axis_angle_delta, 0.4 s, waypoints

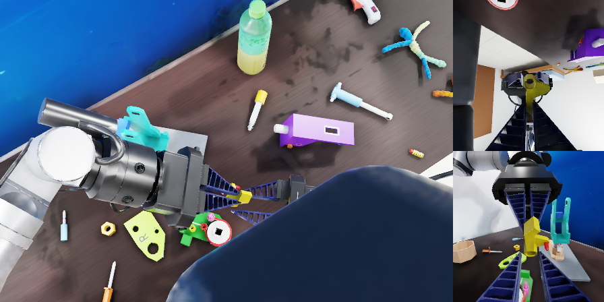R 237 -79 146, 62 78 8, 78 -62 1, 28. L 241 -74 188, -49 -64 -59, 80 -60 -1, 11. Camera 136 6 878, 25 -15 -96, -52 -85 0

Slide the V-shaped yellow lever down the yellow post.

right position: -1.3 -2.6 -0.5; rotation: 0.12 0.91 -0.40 3.6; gripper: 2.8
left position: -0.2 1.2 -1.6; rotation: 0.33 -0.73 -0.60 12.2; gripper: 0.0
